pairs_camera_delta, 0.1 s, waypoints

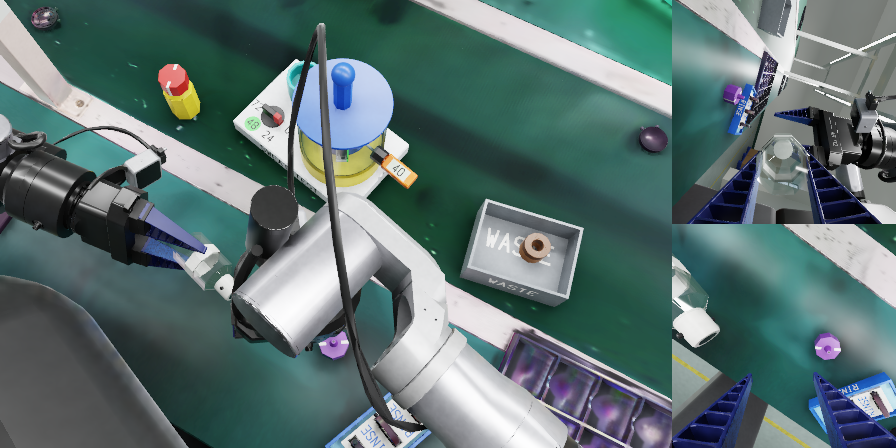R -58 123 739, -18 25 95, 98 -5 20, 63. L -165 39 755, 94 35 1, 21 -54 -81, 42. Camera 869, 0 -32 -95

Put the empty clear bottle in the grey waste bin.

R: position x=-36 y=-22 z=-29 rotation rx=+4.4 ry=-8.3 rz=-14.7 grip=+6 | L: position x=+26 y=+41 z=+7 rotation rx=+4.6 ry=+5.9 rz=+8.3 grip=-12
